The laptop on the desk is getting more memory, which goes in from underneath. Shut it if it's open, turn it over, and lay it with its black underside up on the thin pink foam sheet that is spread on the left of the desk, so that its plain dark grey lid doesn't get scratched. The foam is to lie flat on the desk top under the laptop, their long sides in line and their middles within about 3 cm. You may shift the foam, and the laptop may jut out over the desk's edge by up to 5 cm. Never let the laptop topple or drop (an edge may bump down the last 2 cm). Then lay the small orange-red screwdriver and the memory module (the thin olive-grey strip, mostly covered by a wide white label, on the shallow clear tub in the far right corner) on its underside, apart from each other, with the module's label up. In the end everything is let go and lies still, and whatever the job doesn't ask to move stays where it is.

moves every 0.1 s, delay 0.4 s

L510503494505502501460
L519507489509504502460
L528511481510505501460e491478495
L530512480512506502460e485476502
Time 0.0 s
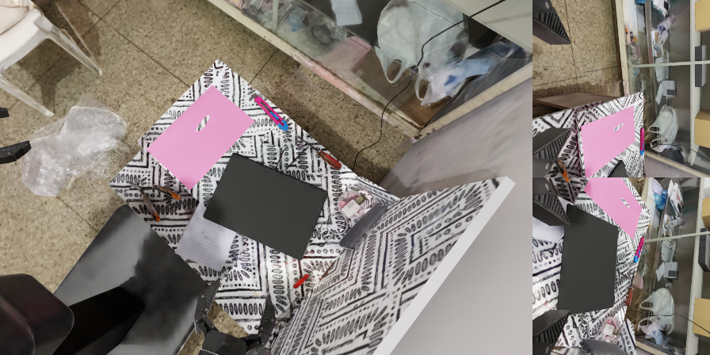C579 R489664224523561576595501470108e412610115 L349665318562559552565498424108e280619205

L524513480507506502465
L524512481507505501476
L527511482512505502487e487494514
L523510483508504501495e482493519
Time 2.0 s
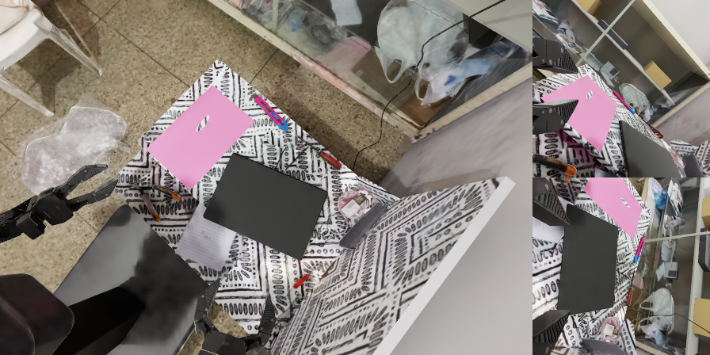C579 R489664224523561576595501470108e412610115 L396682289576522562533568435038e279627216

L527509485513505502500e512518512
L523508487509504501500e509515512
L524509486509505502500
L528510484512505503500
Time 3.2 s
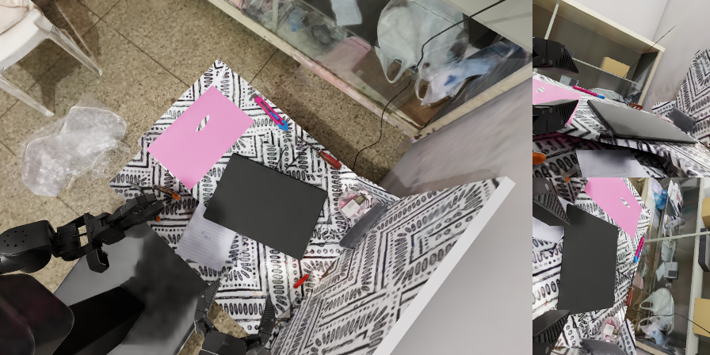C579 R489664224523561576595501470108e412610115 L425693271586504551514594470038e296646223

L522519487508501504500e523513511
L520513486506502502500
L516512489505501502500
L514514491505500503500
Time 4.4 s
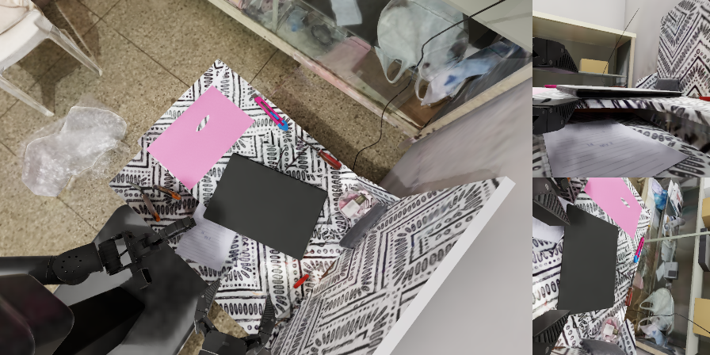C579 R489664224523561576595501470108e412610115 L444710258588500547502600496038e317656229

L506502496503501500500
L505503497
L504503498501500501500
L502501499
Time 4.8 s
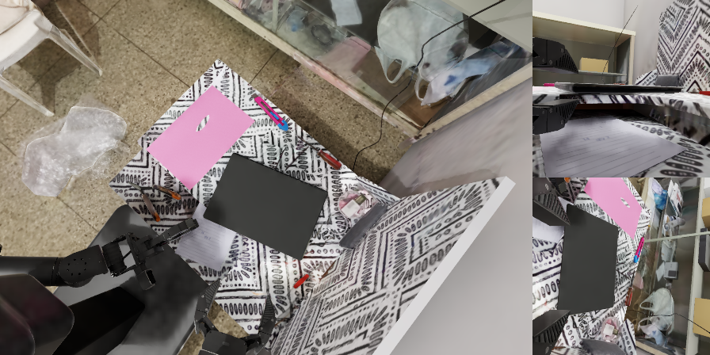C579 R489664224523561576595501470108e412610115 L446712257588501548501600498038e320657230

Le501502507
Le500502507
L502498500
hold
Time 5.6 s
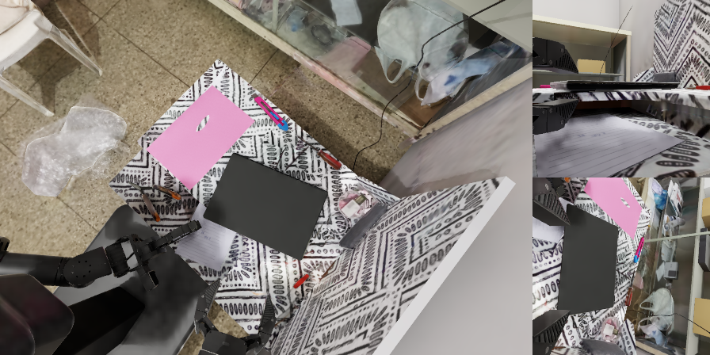C579 R489664224523561576595501470108e412610115 L448713256588500547500600501038e322658233

hold
hold
hold
hold
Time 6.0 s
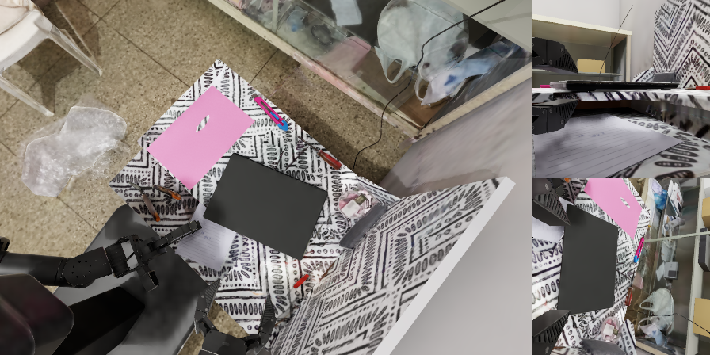C579 R489664224523561576595501470108e412610115 L448713256588500547500600500038e323658233

L508500504
L517499508
L519498509
L516499508
L514501508e513503514
L514500508e513503516
L510498502501501499462
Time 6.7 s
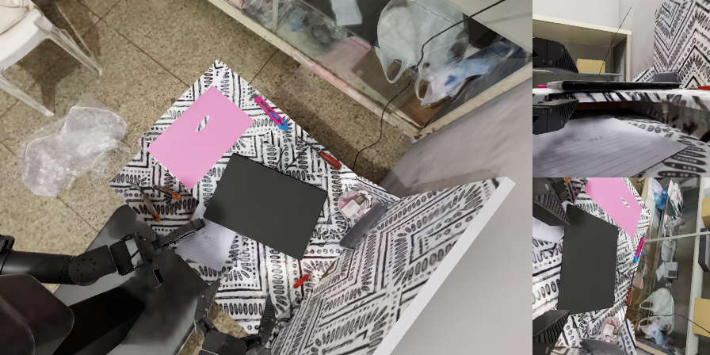C579 R489664224523561576595501470108e412610115 L452712258588500547500600501038e326659234

L503500500500501500462
L501500499500501500472
L501499499500500500480
L501499499500500500480
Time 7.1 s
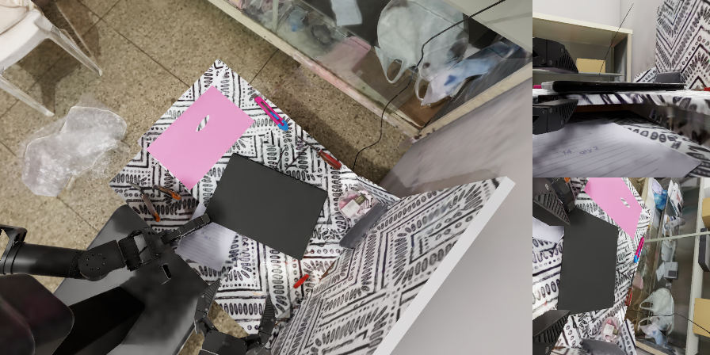C579 R489664224523561576595501470108e412610115 L457713261588500548500600500033e331660238

L501499500500500500480
L499499494
L496499489
L494499485
L493499483
L495499488
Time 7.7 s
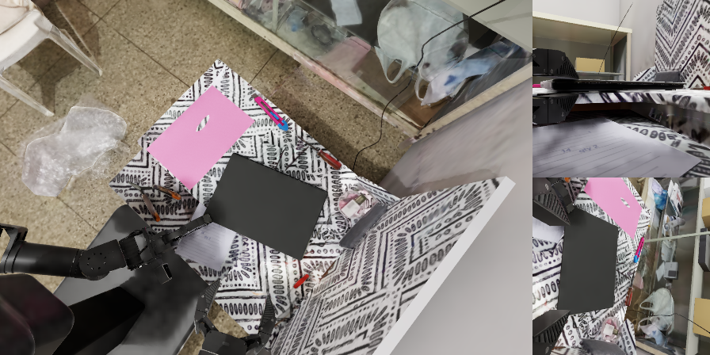C579 R489664224523561576595501470108e412610115 L457713261588500547499600500021e331660238

L496499490e499501505
L496499490e499501506
L496498489
L497499492
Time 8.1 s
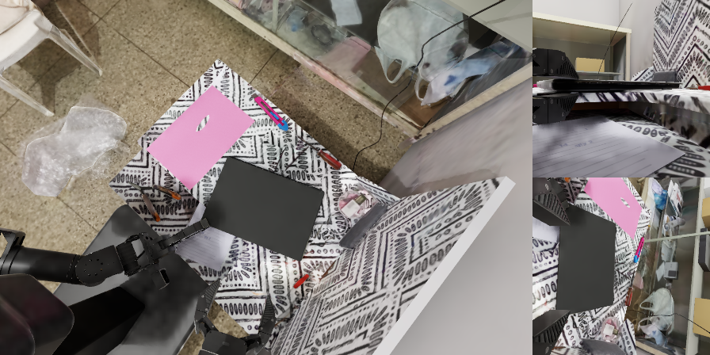C579 R489664224523561576595501470108e412610115 L455713257588501548499600500021e330659236

L497499492
L497499492
L497499491
L497499492e500500503
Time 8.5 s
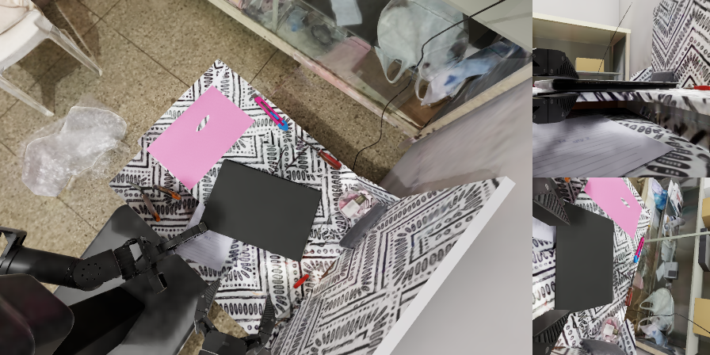C579 R489664224523561576595501470108e412610115 L454713254588501548499600500021e329660237

L497499492e500501505
L499499494501501499516
L499499496501501499516
L499499497500501500513
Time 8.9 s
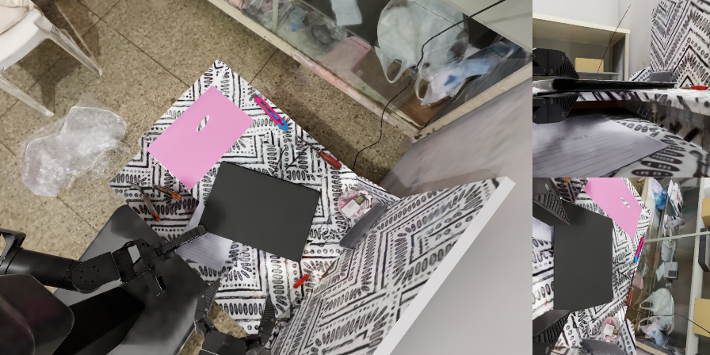C579 R489664224523561576595501470108e412610115 L453713252588501548499600500021e329659237

L500500499500500500506
hold
hold
hold
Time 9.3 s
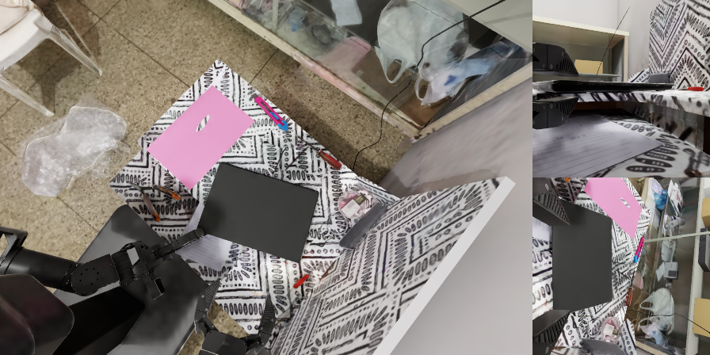C579 R489664224523561576595501470108e412610115 L452713251588500547500600500032e329660238

hold
hold
hold
hold
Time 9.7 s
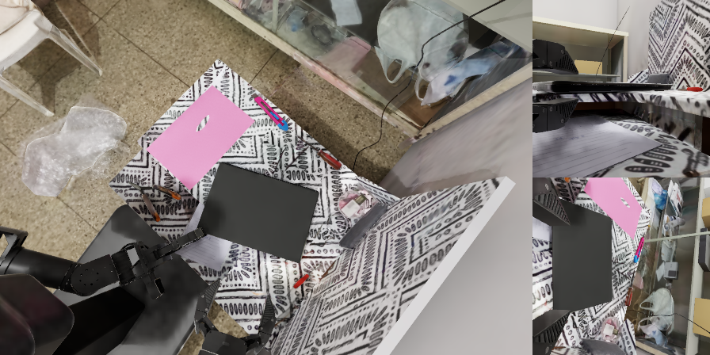C579 R489664224523561576595501470108e412610115 L452712251588499547500600501035e329660238

hold
L505500504500503500500
L511500509500506500500
L514499514500507500500
L515498513500508500500
L514498512501508499500
L514498512501507499500
L508499507501504500464
L502499503501501500464
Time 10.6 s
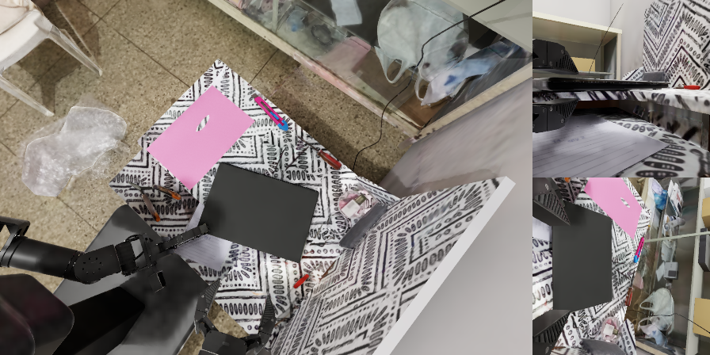C579 R489664224523561576595501470108e412610115 L456713254592501540499600500036e330660244

L500499499500501500474
L500499500500501500480e501500505
L500499500500500500479
L501499499501500500479
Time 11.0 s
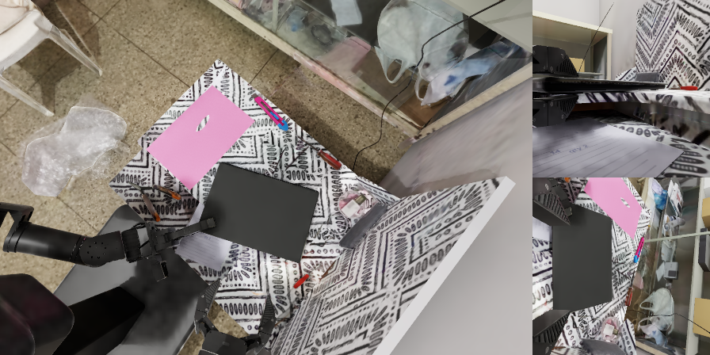C579 R489664224523561576595501470108e412610115 L461713257594500533500600500024e331660250

L501494500497500501490
L501489500493500502490
L501481502489500502490
L501477503487500503490
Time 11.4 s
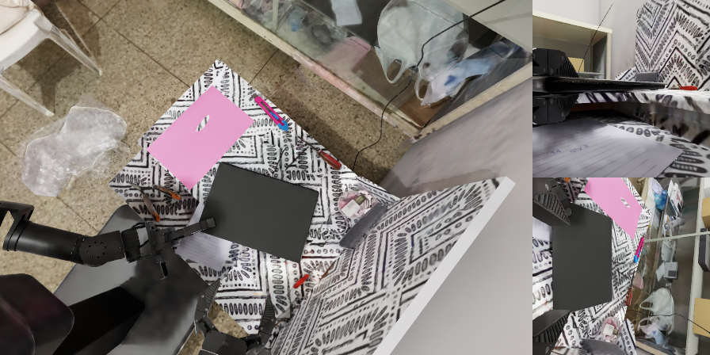C579 R489664224523561576595501470108e412610115 L460713257594500533500600500021e330660251

L502473505485500503490
L503471506484500504490
L503470509483500504490
L504470510483499504490
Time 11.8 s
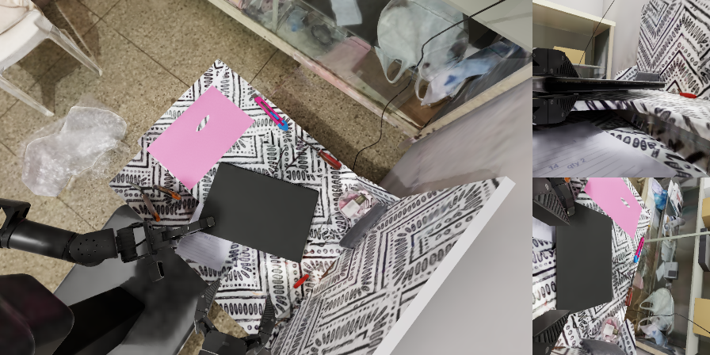C579 R489664224523561576595501470108e412610115 L461708258594508532496599489022e326660254

L504472512484499504490
L504473513484500503490
L505474516484500503490
L505474517484500504490
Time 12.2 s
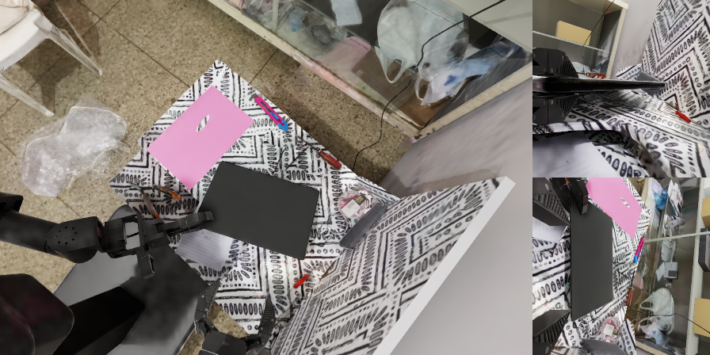C579 R489664224523561576595501470108e412610115 L462698261593522529488594467022e320659258

L506475518484499504490
L507476519484499504490
L507478521484500504490
L507479522484500504490
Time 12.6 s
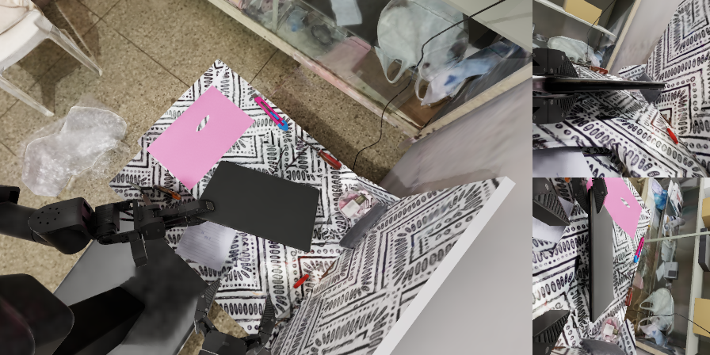C579 R489664224523561576595501470108e412610115 L463688266591535522482582446022e320658262

L508481523484499504490
L508482523484499504490
L508483524484500504490e522494521
L509485525484500505490e523492524
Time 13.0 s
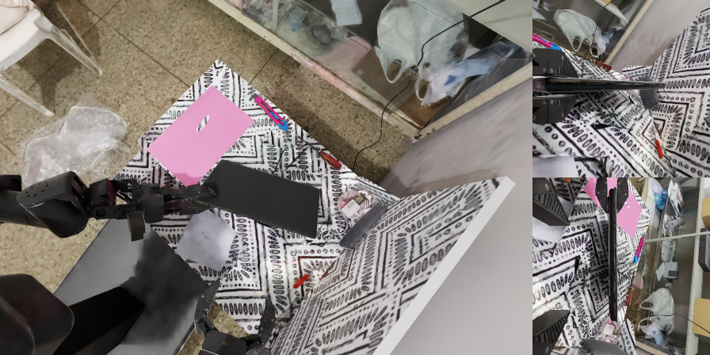C579 R489664224523561576595501470108e412610115 L465680274588546513477565428022e324658266

L509487526484500505490
L509489525484500504490
L509492524485500504490
L508494521486500504490e519487523
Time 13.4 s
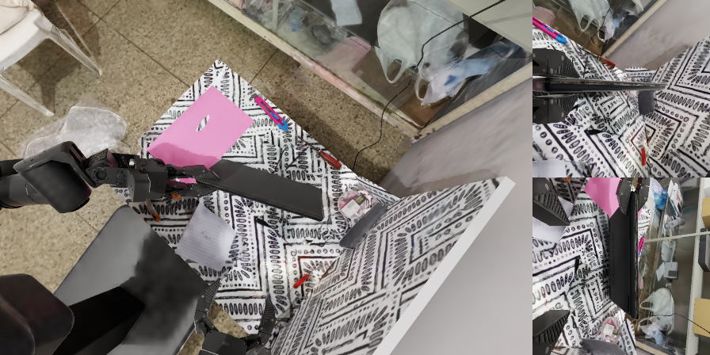C579 R489664224523561576595501470108e412610115 L468673283585553501473544414022e333656271

L506496515490500503490e512488522
L505498512492500503490
L505499510493500503490
L504499509494500502490
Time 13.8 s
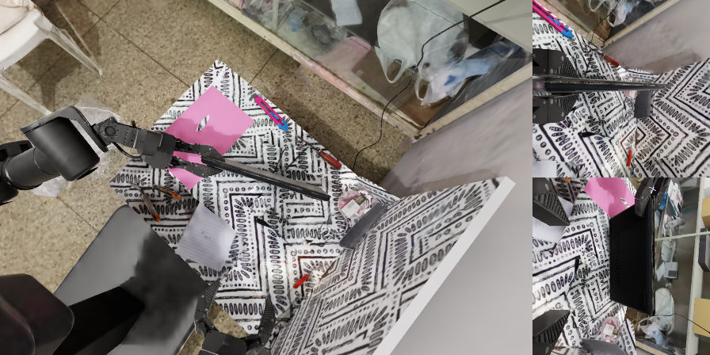C579 R489664224523561576595501470108e412610115 L471670294581558489471522407021e342653279

L503500507495500501490
L503500505496500501490e502491513
L503500504496500501490e501490515
L502500504497501502490
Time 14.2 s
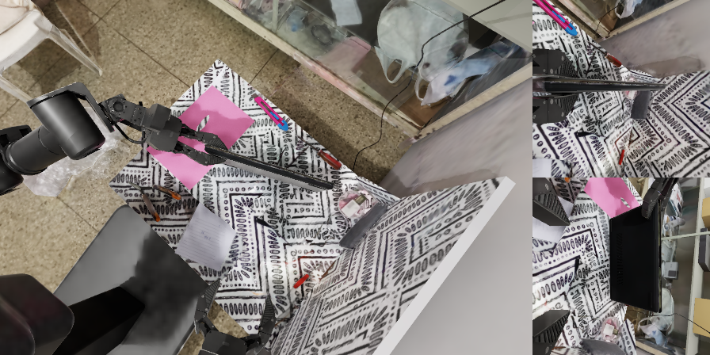C579 R489664224523561576595501470108e412610115 L473669299579559482471510405021e346649285

L502500504497501502490
L502501503497501501490
L502501502
hold
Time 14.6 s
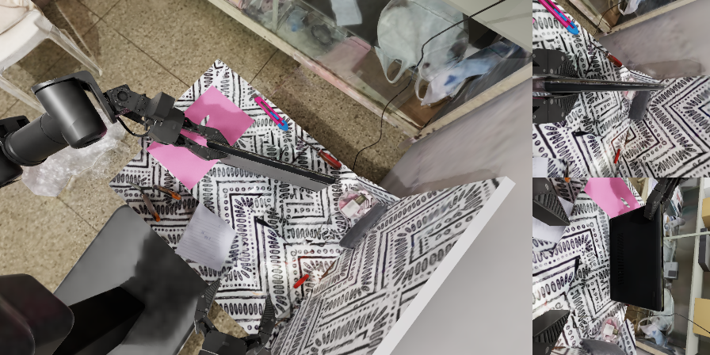C579 R489664224523561576595501470108e412610115 L474669302578559479471504404021e348646288

Le499496506
L500500498e499496506
L500500498
L500501498
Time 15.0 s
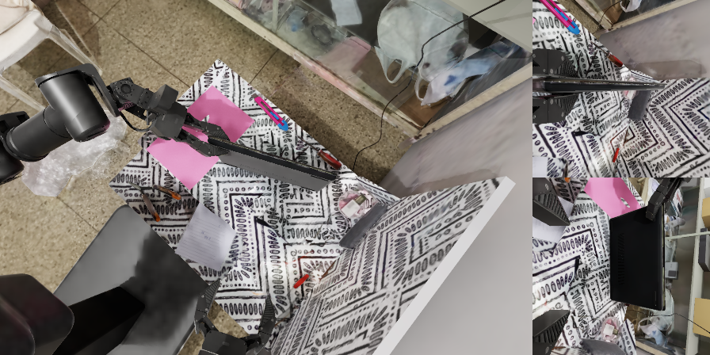C579 R489664224523561576595501470108e412610115 L475669303577559477470501405021e349645290

L500501498
L500500498
hold
hold
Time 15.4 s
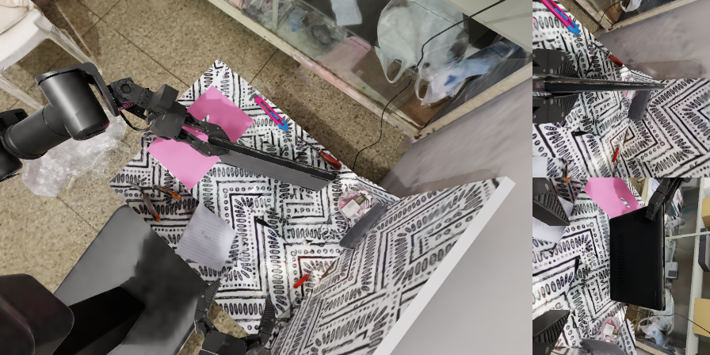C579 R489664224523561576595501470108e412610115 L475669304577559476470501404021e348644291

hold
L500501499499500501514
L500501499499500501510
L501500499500500500507
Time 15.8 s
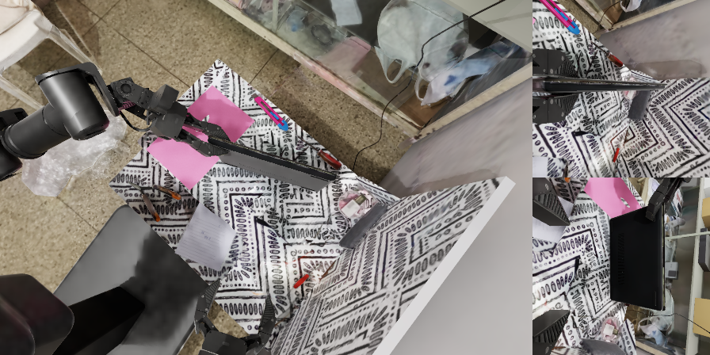C579 R489664224523561576595501470108e412610115 L475669304577559476470501405021e348644291

L500499502
hold
hold
hold
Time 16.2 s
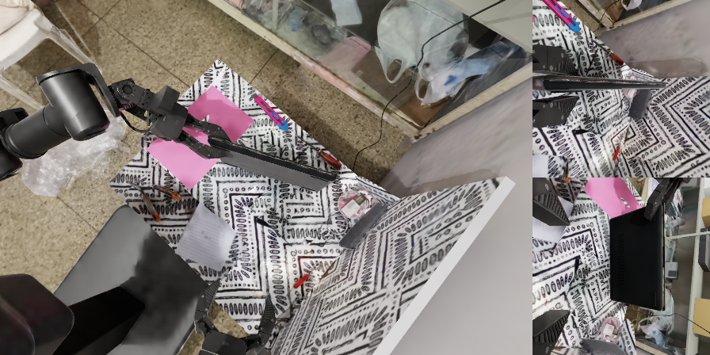C579 R489664224523561576595501470108e412610115 L475669303576560476470500405028e349644291

L511500497501500502500
L521501494501500505500
L530499490502500506500
L533500491503500507500
L534501489502500507500e538474506
L534501491502500506500e537471506
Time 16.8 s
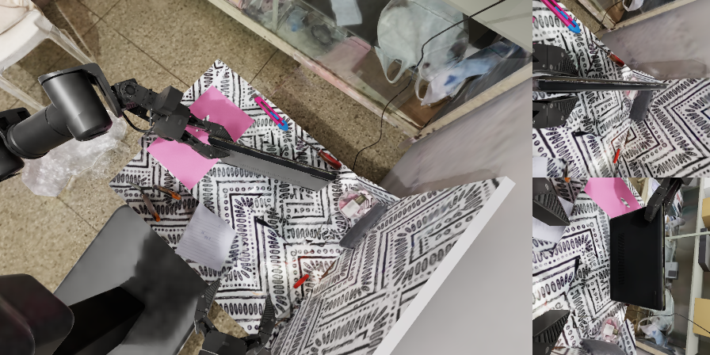C579 R489664224523561576595501470108e412610115 L477669302575561477470500405029e352643292

L533501493502500504500
L534501491
L520502495
L514502502503500502500e512468514
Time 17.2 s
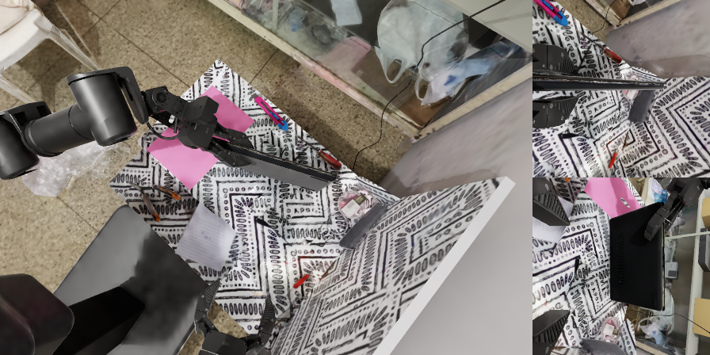C579 R489664224523561576595501470108e412610115 L491669297570568478471500404029e367635293

L519501498e516455517
L511501505503500501470
L500503511504500502470
L498503504501500501479
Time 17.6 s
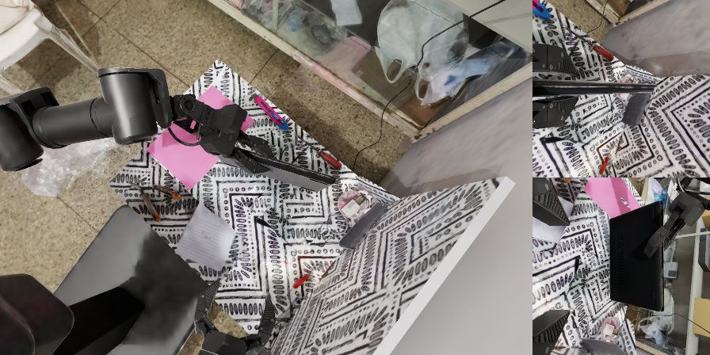C579 R489664224523561576595501470108e412610115 L502669293568570478471499404029e377624295

L498503500500500501480
L498503499500500501480
L498503500
L498497500
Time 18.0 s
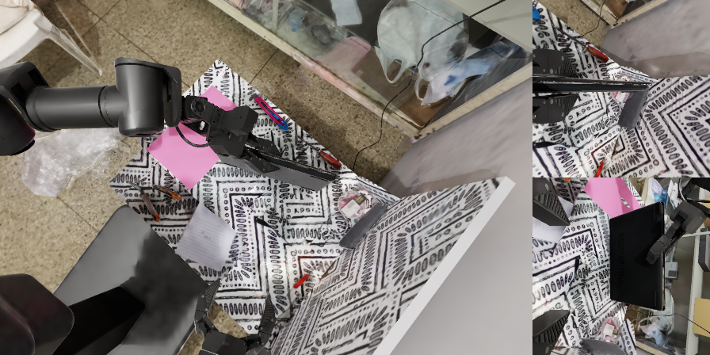C579 R489664224523561576595501470108e412610115 L507669293568570479471501404021e380614299

L498490500
L496486501500498500490
L496483501500496499490
L494483502500492498490
L491484503500489497490
L488485504500486496490
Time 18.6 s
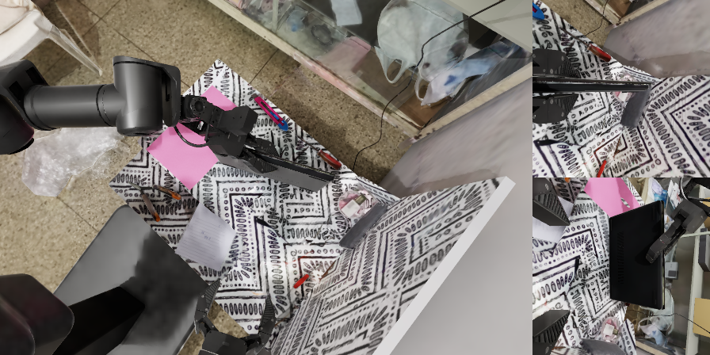C579 R489664224523561576595501470108e412610115 L505669293567572480471500404021e379614299

L485486505500484496490e479520502
L484486502499484496490e480521499
L484486500499485497490
L484487502499484497490
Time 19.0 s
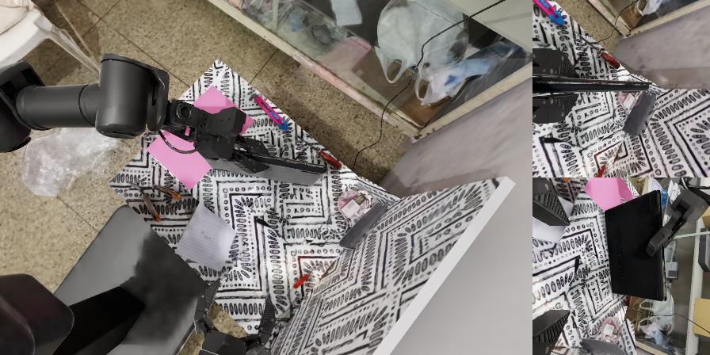C579 R489664224523561576595501470108e412610115 L499668295567573490485500401021e374618301

L484487504500483496490
L483487504500483496490
L483487502499484496490e486518489
L483488502498484496490e486514493
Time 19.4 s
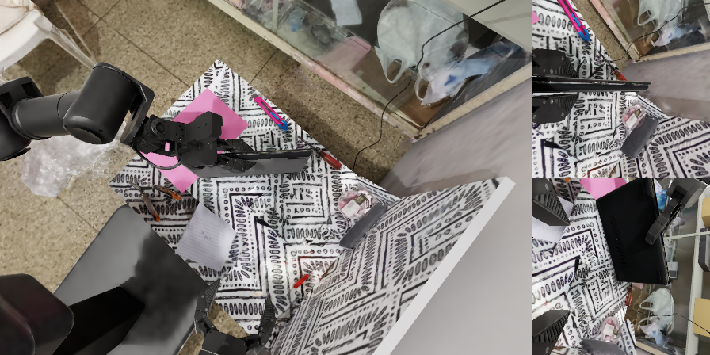C579 R489664224523561576595501470108e412610115 L490668296568573507509501400021e366628299

L482489506500483497490
L482489508500482497490
L482489504499483497490
L482490502499483497490e489510491
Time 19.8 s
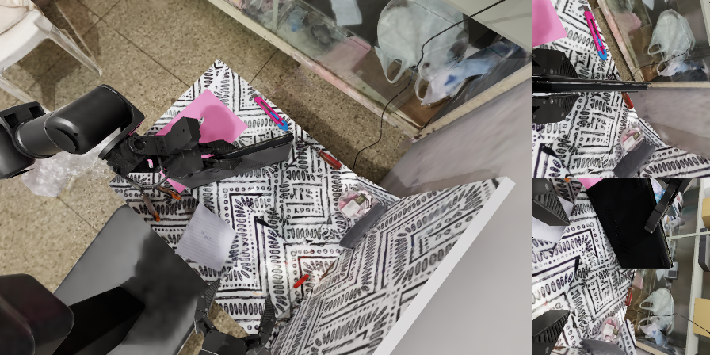C579 R489664224523561576595501470108e412610115 L480667298565573523533501406021e361639292

L482490503500483497490e489507495
L483490505501485497490
L486492504500487497490
L493492501500493498490
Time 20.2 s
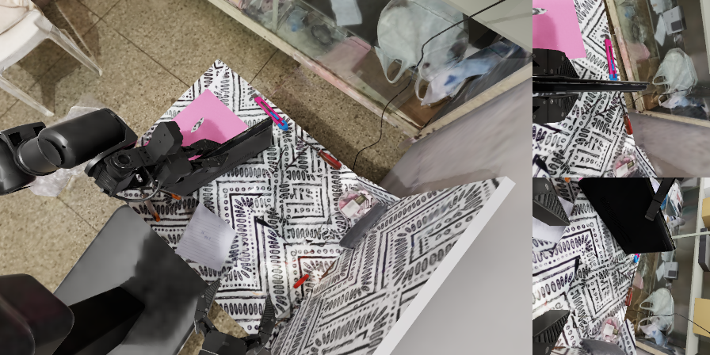C579 R489664224523561576595501470108e412610115 L471667300557572539555502417021e357646285

L496495500500495498490e497498506
L496497501500494498490e495497508
L498500501500497498490
L501502499
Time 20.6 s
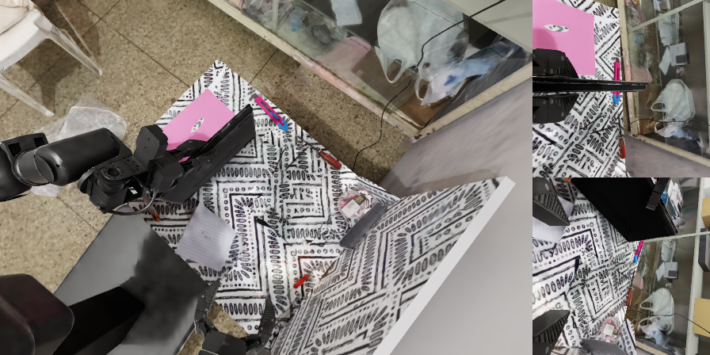C579 R489664224523561576595501470108e412610115 L464666302549572550570502429021e353649282

L501504499
L500503498
L500505497e498497507
L500507497e497496508
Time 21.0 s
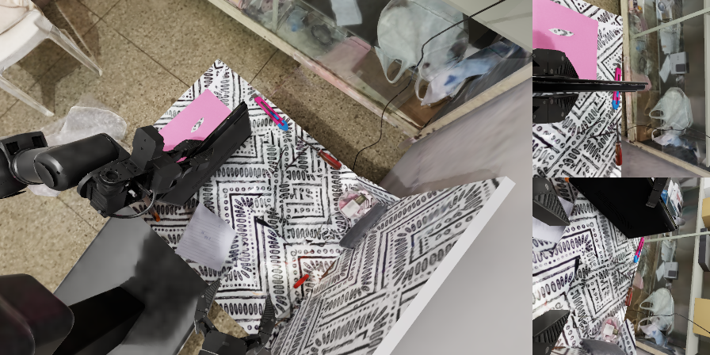C579 R489664224523561576595501470108e412610115 L462666303547571553574501433021e351649283

L500509497
L500510498
L499509498
L498509499
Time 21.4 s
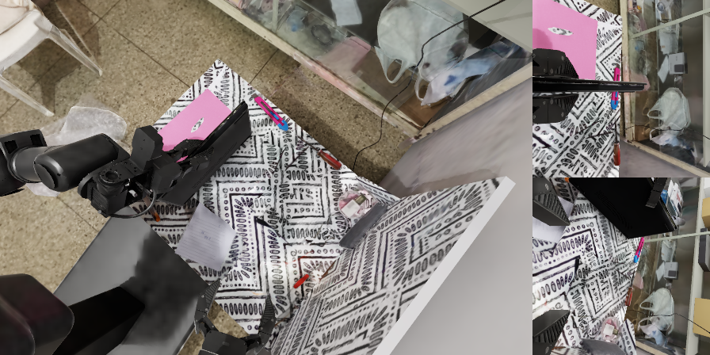C579 R489664224523561576595501470108e412610115 L462667303548570554575500434021e350648285

L498509499
L498509499
L498509499
L498509499
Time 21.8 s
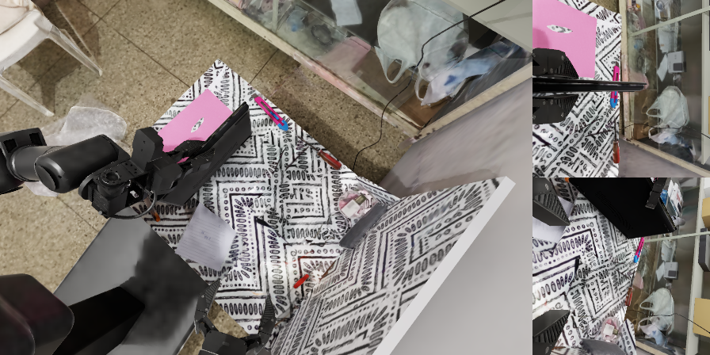C579 R489664224523561576595501470108e412610115 L463667303549569553574499433022e350648285

L498509499
L498509499
L498509499
L498509499
L498509499
L498509499
L498509499
L498509499499499502514
L498509499499499502509
L498508499499500502506
hold
L500498503
L500498503
L500499502
L491499491501499499500
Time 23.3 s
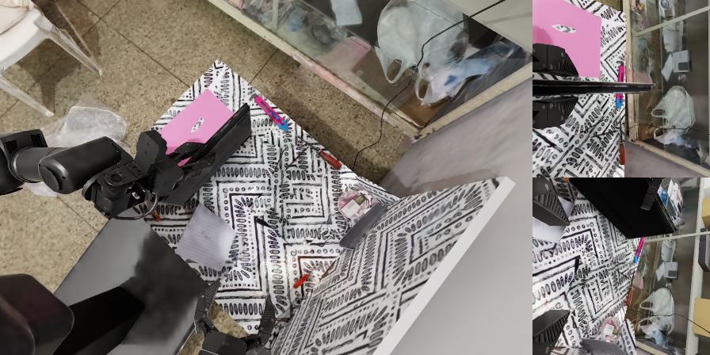C579 R489664224523561576595501470108e412610115 L463670302547571552574500433029e350648285

L483500482502500498500
L479502471501501498500
L477502470501501498500
L482501474501501498500
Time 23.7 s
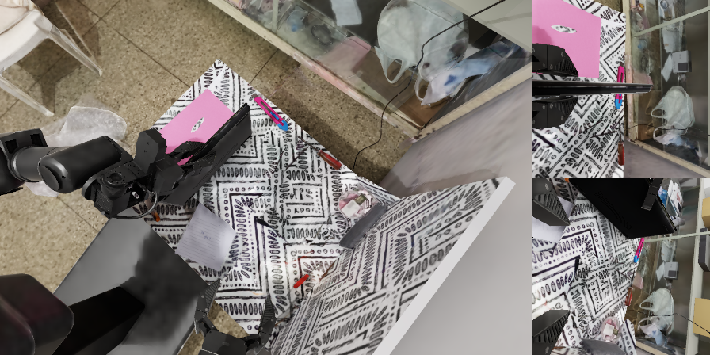C579 R489664224523561576595501470108e412610115 L462669302547570553575500434029e349648285

L481502475501500499500
L479501472502500498500
L482502474
L481503473500501499500
